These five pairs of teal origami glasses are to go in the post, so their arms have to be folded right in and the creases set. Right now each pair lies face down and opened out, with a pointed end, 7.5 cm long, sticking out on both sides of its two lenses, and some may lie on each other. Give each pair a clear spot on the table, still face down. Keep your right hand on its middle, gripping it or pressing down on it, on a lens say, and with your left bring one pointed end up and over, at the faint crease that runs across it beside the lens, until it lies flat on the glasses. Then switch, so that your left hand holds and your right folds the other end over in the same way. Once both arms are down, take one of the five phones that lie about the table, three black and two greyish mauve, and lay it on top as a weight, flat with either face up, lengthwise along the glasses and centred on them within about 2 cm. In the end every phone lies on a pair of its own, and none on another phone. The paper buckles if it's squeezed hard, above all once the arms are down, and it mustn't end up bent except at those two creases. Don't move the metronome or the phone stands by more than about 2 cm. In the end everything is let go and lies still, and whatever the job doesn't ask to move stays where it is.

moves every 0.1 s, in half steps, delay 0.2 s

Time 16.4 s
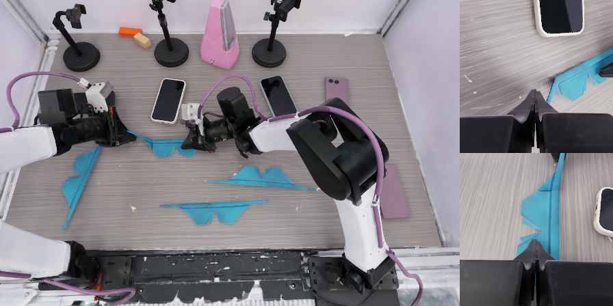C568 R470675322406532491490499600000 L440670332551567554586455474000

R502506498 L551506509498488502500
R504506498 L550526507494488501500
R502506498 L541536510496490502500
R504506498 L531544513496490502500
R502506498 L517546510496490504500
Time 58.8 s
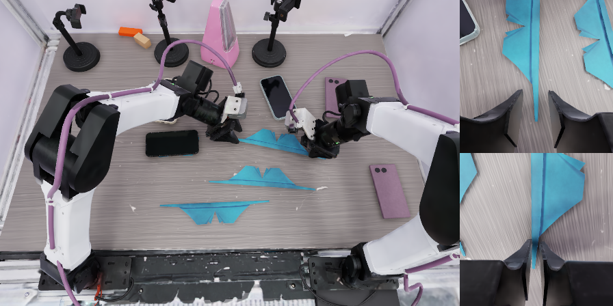C568 R559676319456589510522499598030 L513670330585549481479498402033

R490480503507496507500 L498502496
R489458507513496507500 L498504496
R485450509514496519494 L500502496
R479442510515496532494
R469454513512496543485
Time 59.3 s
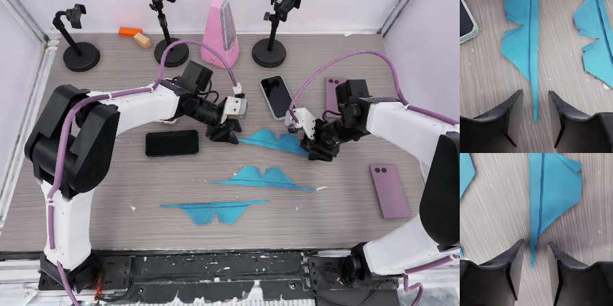C568 R559674320455588513521496598030 L513670329585549480478497402033

R462466514507498551489
R452472522507498555477 L500500504
R441478527508496559484 L500500504
R439484528506496559492 L500500504
R443486527507498555500 L502500504
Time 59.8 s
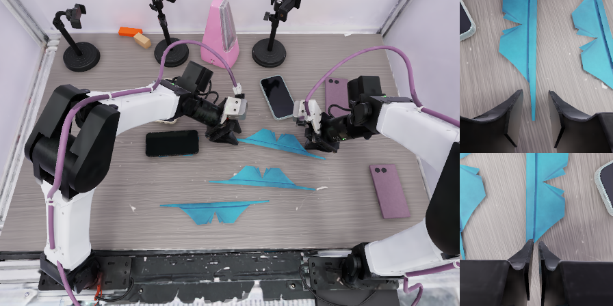C568 R553669323435574517520496598000 L513670329585549480478497402033

R454484524506500547500 L502500504
R462484520506502545500
R468484519504502541500
R472488515502502538500
R477488514501502536500
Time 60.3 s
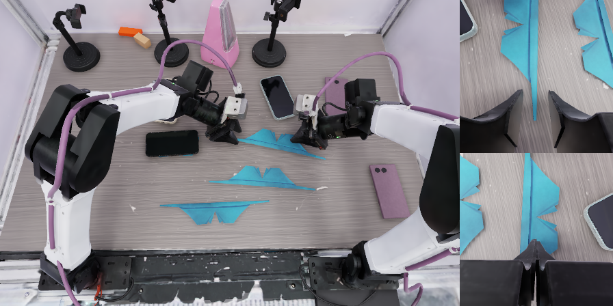C568 R544670327419556518520497598000 L513670329585549480479497402033

R481492512503502536500
R487494511503502536500
R489498509503502536500
R493492507501500528500
R495486508502500520500
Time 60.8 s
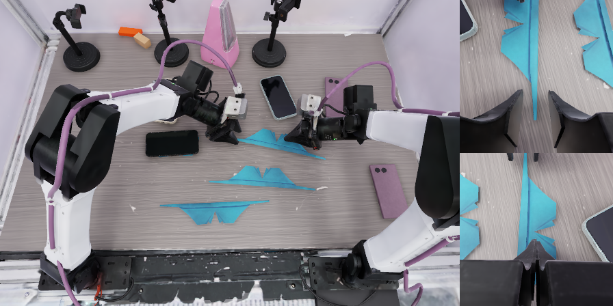C568 R541671328412543519521499598000 L513670330585550480479497402033

R497482506502500516500
R500482504501500512500
R500486502499500512500
R500488500497500510500
R502490500497500508500
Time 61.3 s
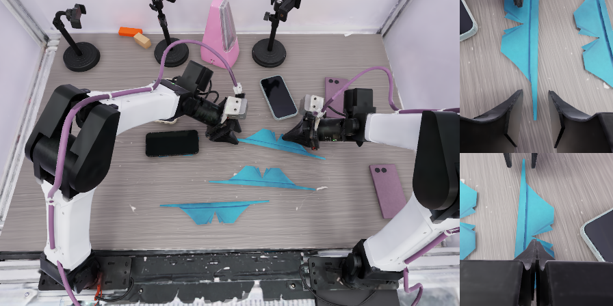C568 R540671329409538520521499598000 L513670330585550480479497402033

R500492500499500506500
R500496500
hold
hold
hold
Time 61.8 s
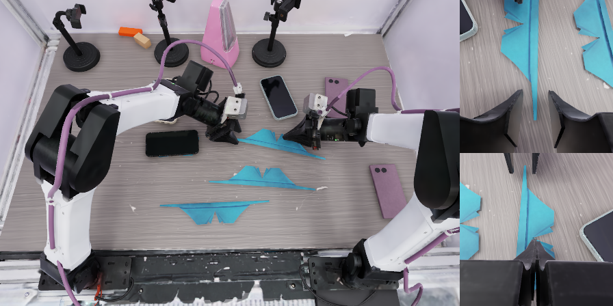C568 R540670329408534519521500598000 L513670330585550480479497402033

hold
R508508503 L506504501500500496500
R514516503500502498500 L512508501501502494500
R518520504 L514516499501504494500
R518518504502502496500 L515522495499506494500
R514514503504502496500 L517518492497506492500
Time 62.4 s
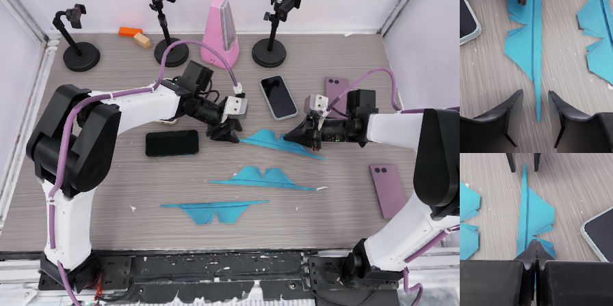C568 R542672329408534520522502597000 L514672331585549481479499402033

R510508503 L517506492499506492500
R506512501502500496500 L513504489497506494500
R502518496500498496500 L509510485494504495500
R500520496498498498500 L508510483494504497500
R500520496 L508510483494504497500
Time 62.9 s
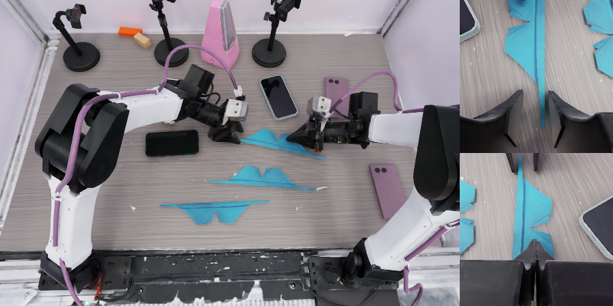C568 R543674329408534521523503597000 L515674332586547481478500402033

R502514496 L506510480492504499500
R502512498 L504510480492504499500
R502512498499500494500 L504510480492504501500
R502512498499500494500 L504510480492504501500
R502512498499500494500 L504510482494504501500
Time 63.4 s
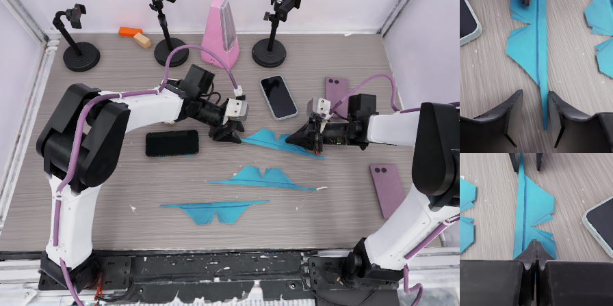C568 R543674329408533520523504597000 L515674332587546481478501402033

R502512498499500494500 L502510482494502501500
R502512498499500494500 L499510486494502501500
R502512498499500494500 L497510490
R504512498499500494500 L495510493
R504512498499502494500 L494508495
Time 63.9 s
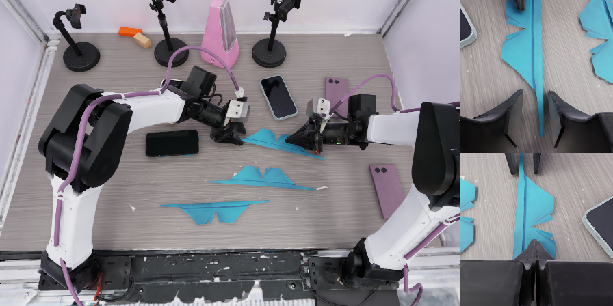C568 R543674329408533520523503597000 L516674330587545478476500403033

R506510499499502494500 L494508495
R506510501499502494500 L494508495
R504510498 L494508497
R504508498 L494508497
R504508500 L494508497
R504508500 L494508497
R504508500 L496508498
R504508500 L496508498
R504508500 L494506497
R504508500 L496506498
R504508498 L496506498
R504508500 L496506498
R504508500 L496506498
R504508498 L494510497498498504473
R504508498 L494512497498498504473
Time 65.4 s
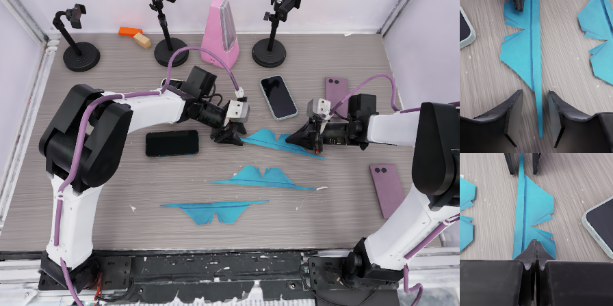C568 R543674329408533520522502597000 L516674330587545478476499403033

R504508498 L494512497498498504483
R502508498 L494512497
R502508498 L498498504504498518500
R504508498 L499486510509498533500
R504508498 L501480508512498545500
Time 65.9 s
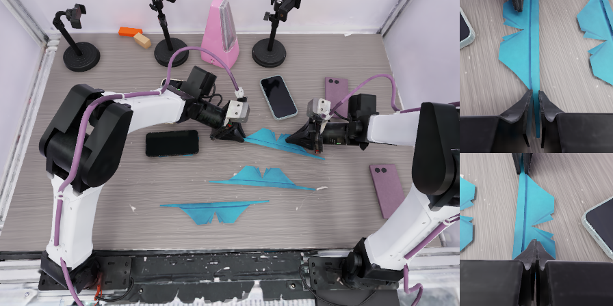C568 R543674329408533520522502597000 L516674330587544478475499403008

R504508498 L501478508517498554500
R502508498 L501474508521496552500
R502508498 L501472508525496553500
R502508498 L501474506525494551500
R504508498 L501476506525496551500
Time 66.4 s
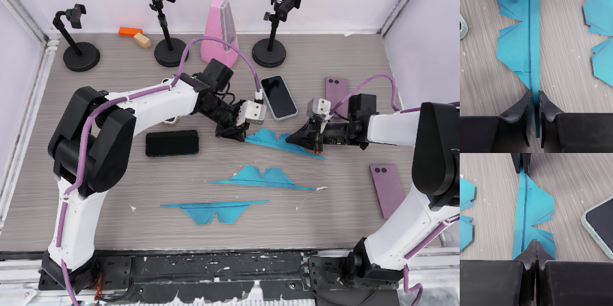C568 R543674329408533520522502597000 L517674330570569481477497403008

R504508498 L506476505524496546500
R504508498 L508476501522496546500
R502508498 L506478503517498532500
R502508498 L504480504512498519500
R504508498 L502482504507498507529
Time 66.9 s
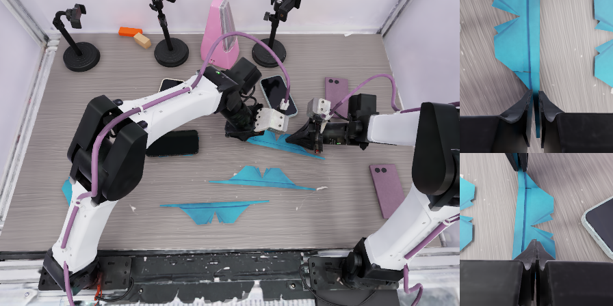C568 R543674329408533520522502597000 L519673329546588491477502403008

R504508498 L504482504506498503529
R504508498 L507476507506498499522
R502508498 L524460518511500489500
R502508498 L502452526508488479500
R502508498 L471452529503474472500
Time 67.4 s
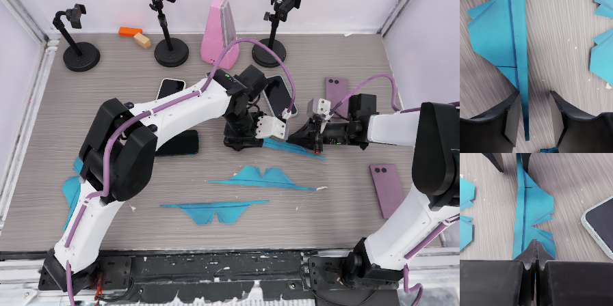C568 R543674329408533520522502597000 L515677326537592488478496403036

R504508498 L469454527502474474500
R504508498 L459454532499470472500
R502508498 L466456537499470472500
R502508498 L471460531499472470500
R502508498 L487456529503480472500
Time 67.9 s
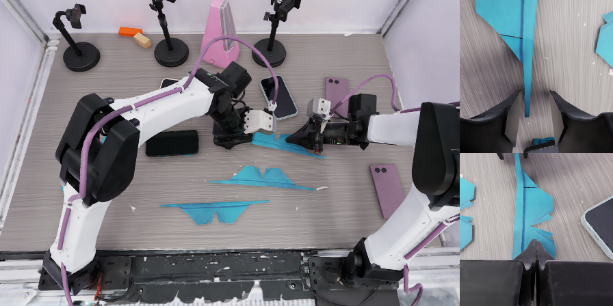C568 R543674329408533520522502597000 L506677328542590492493494400036

R504508498 L493458529503474472500
R502508498 L498458526501468470500
R502508498 L504458520501474472500
R502508498 L505458527499468472500
R504508498 L515458536499462470500
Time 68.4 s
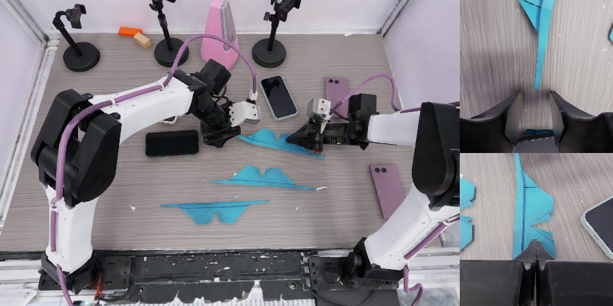C568 R543675329408533521522502597000 L500676330549587496510490401036

R502508498 L517460532497456468482
R502508498 L517462528497452466482
R502508498 L518462526495450465469
R502508498 L520462522495450465481
R502508498 L522464522493450467490
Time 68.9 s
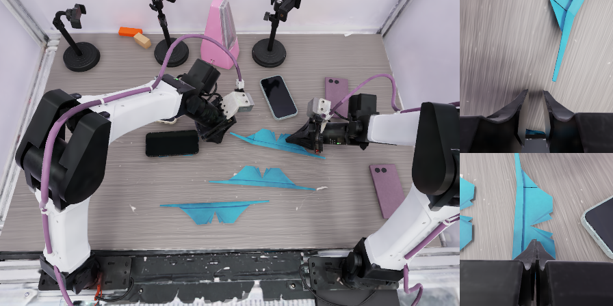C568 R543674329408533521522502597000 L499676332557582506534483408010

R502508498 L524464524495450467500
R502508498 L524466524495448467500
R502508498 L522468526497448470500
R502508498 L519468528497446472500
R502508498 L517472528497446472500
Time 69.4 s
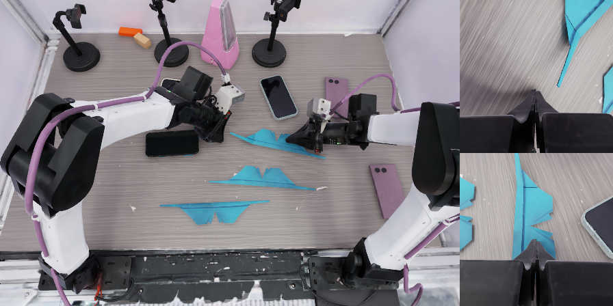C568 R543674329408533521522502597000 L501676332562576517557469424000

R502508498 L513472527497444474500
R502508498 L514474525498444474500
R502508498 L514474523502460480500
R502508498 L514474521506474484500
R502508498 L512474519509488491500
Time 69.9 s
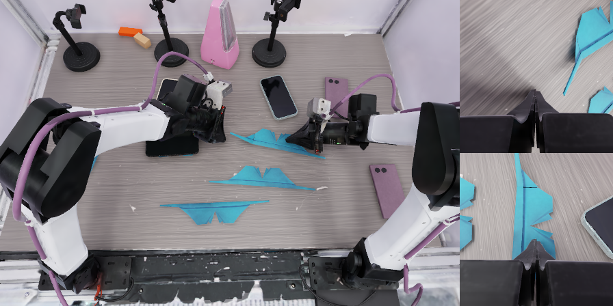C568 R543674329408533521522502597000 L501676333563571531574457448000

R502508498 L508474519511494493500
R502508498 L508476517513498493500
R502508498 L508474517513498493500
R502508498 L509476515513500493500
R502508498 L507476513511500495500
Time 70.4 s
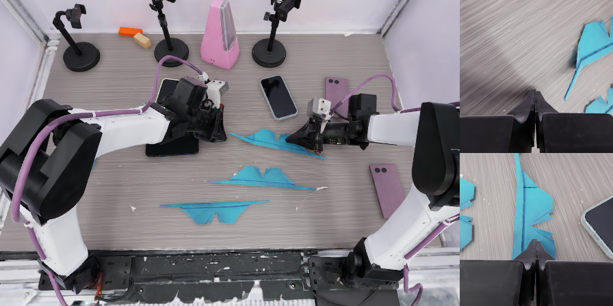C568 R543674329408533521522502597000 L502676334562571534576456453000

R502508498 L507478509509500495500
R502508498 L507478509507502495500
R502508498 L506486505
R502508498 L502496500
R502506496
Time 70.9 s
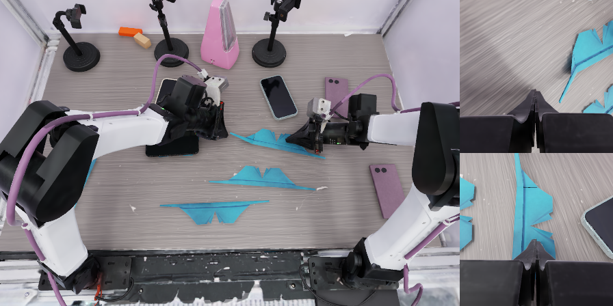C568 R544675329408533521523502597000 L503673336563567538576457451000

R502508496
R502508496
R502508496
R502508496
R502508496
R502508496
R502508496
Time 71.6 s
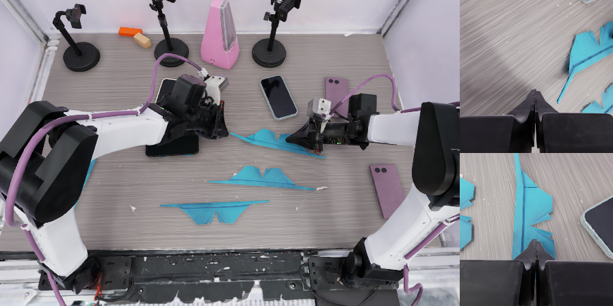C568 R544675329408533521523502597000 L503673336564567538575456451000

R502508496
R502508496
R502508496
R502508496 L507504493
R502508496 L516504483498498502500
R502508496 L527486487
R502508496 L535468489502498500500
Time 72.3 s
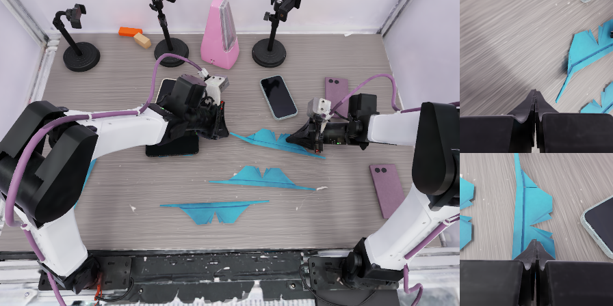C568 R544674329408533521523502597000 L503673335564567537575456450000

R502508496 L532458497
R502508496 L533448509506492501500
R502508496 L543462512504492500500
R502508496 L554488505500492504500
R502508496 L560502500500492504500
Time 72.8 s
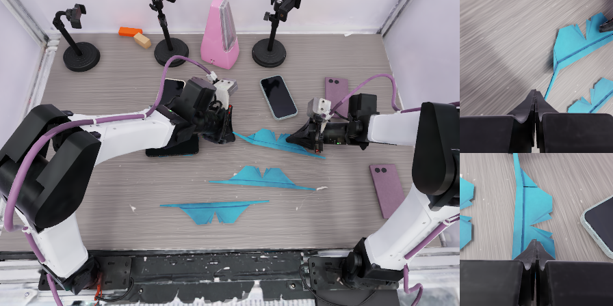C568 R544674329408533521523502597000 L509670332565568535574456449000

R502508496 L563516496497492506500
R502508496 L559530496497492506500
R502508496 L557532497497490506500
R502508496 L550534503500490504500
R502508496 L547534509502492502500
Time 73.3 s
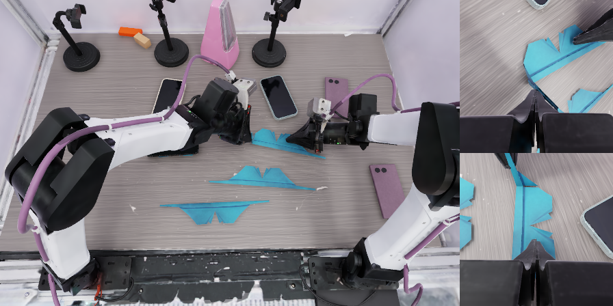C568 R544674329408533521523502597000 L521669329565568534573456448000

R502508496 L535536513502492500500
R502508496 L526536519504492500500
R502508496 L516530522504492500500
R502508496 L512526521504492500500
R502508496 L510524519504492500500
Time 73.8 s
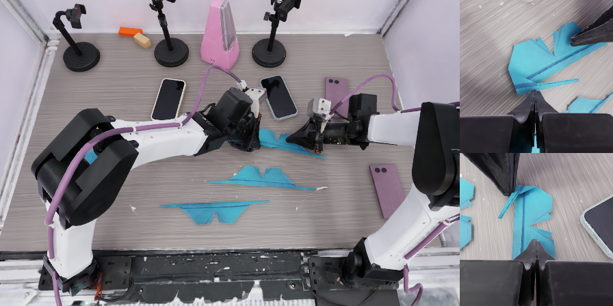C568 R544674329408533521523502597000 L525675327564569533574456449000

R502508496 L508528517504492500500
R502508496 L510498519508492497500
R502508496 L510466521513492493500
R500508496 L512442521515492491500
R500508496 L523444532515492491500
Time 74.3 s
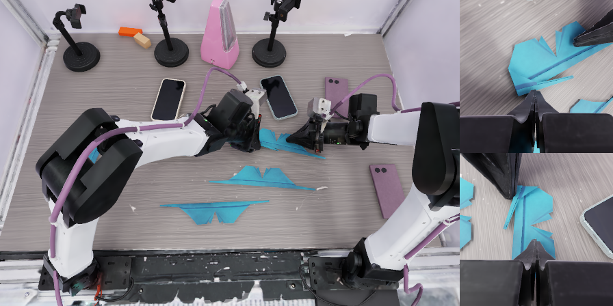C568 R544674329408533521523502597000 L526676327565569533574455449000

R500508496 L534450543513494491500
R500508496 L543478550509494495500
R500508496 L549504553506494499500
R500508496 L529546535497494506500
R500508496 L507576511491494513500
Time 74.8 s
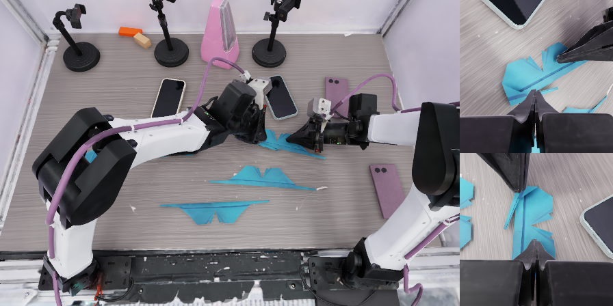C568 R544674329408533521523502597000 L532666334569562538571454446000

R500508496 L496570500491494513500
R500508496 L498546502495494510500
R500508496 L501530506497494508500
R500508496 L501530506497494508500
R499486510506500501500 L503526506497494506500
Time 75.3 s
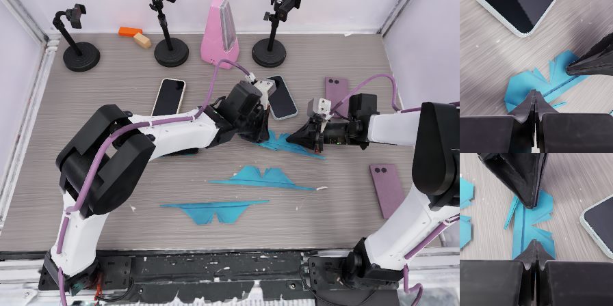C568 R544674329408533521523502597000 L532675334566566536573455448000

R496464526514498505500 L503520506499494506500
R495440530522498504500 L503520506499494506500
R497416534530498503500 L503520506499494506500
R502390526526498500514 L503520506499494506500
R504364516520496500510 L503520506499494506500
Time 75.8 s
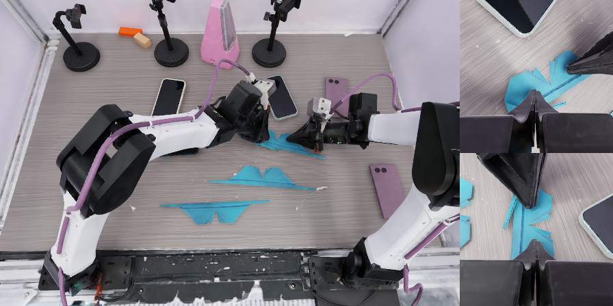C568 R544674330409535522524500597000 L532675334566566536573455448000

R501366510516494506508 L503520506499494506500
R517388486508494505521 L501520506500494504500
R532420457498494502522 L498520502498496504500
R546440440492494501516 L494520499
R543454446496494500500 L494518499
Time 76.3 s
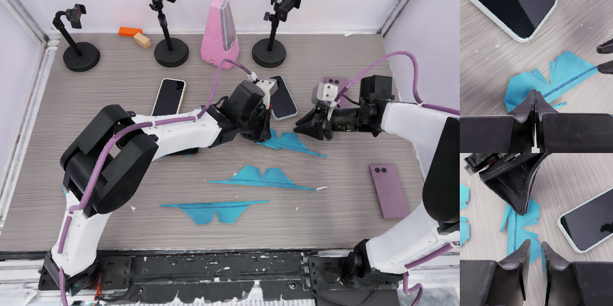C568 R549663331413544524524495597031 L533675335565566537574455449000

R528460456500494502500 L494518497
R515466467504494504500 L492518497
R510466479507494507500 L492518497
R505466488509496507500 L492518497
R498462498511498511500 L492518497
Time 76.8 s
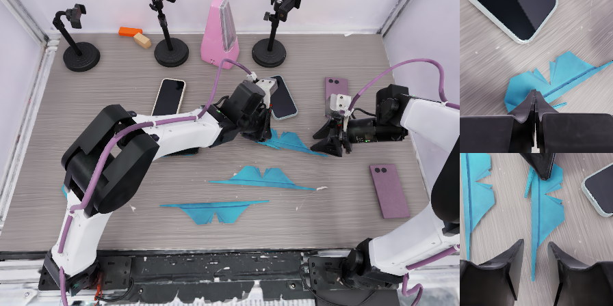C568 R559666321417554517522503598031 L534675335565566537574455450000

R491466507513500513500 L492518497
R485468511513502515500 L490518495
R485474513512502517500 L490518495
R485478513510502517500 L490518495
R483484512510502517500 L490518495497500506500
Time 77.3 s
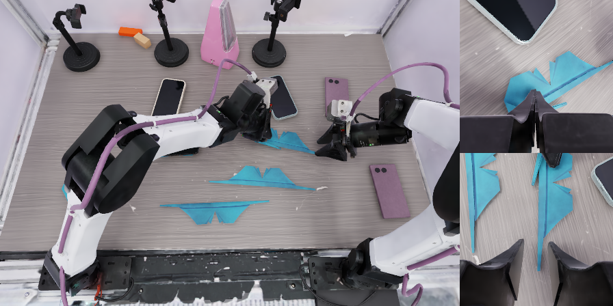C568 R561667320419557515520503598031 L534675335566565538574455450000

R483486510510502517500 L490518495
R483482510510502517500 L490518495497500506500
R481476512510502519500 L490518495
R481472512510504519500 L490518495
R481470512512504519500 L490518495497500506500
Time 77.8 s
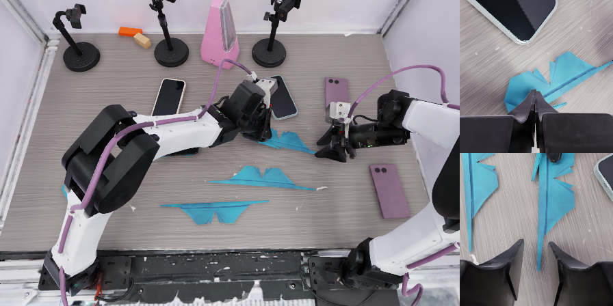C568 R561669319420558515520503598031 L534675336566565538574455450000

R481468512512504519500 L490518495497500506500
R481468512510504519500 L490518495497500506500
R481466512510502519500 L490518495497500506500
R481464512510502519500 L490518495497500506500
R481466510508502519500 L490518495
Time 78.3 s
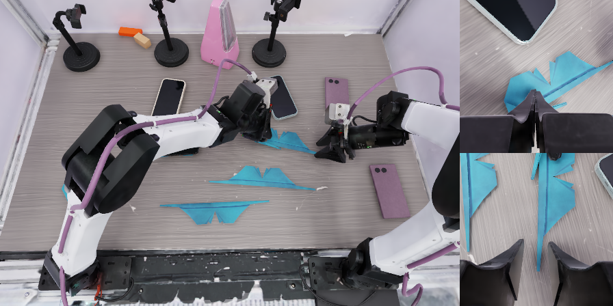C568 R561670320420557515520502598031 L534675336566565538574455450000

R483470508509502515500 L490518495497500506500
R487476507507502513500 L490518495497500506500
R490486503503500508500 L490518495497500506500
R494494501 L490518495
L490518495
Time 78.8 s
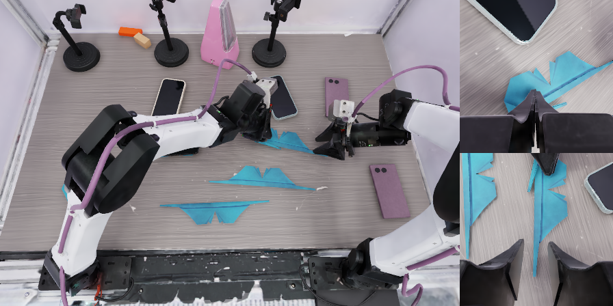C568 R559665321416551519521498598031 L534675336566565538574455450000

L490518495497500506500
R500504498 L490518495497500506500
R500504498 L490518495497500506500
R500504498 L490518495
R500504498 L490518495497500506500
R500504498 L490518495497500506500
R500504498 L490518495497500506500
R502504498 L490518495497500506500
R502504500 L490518495497500506500
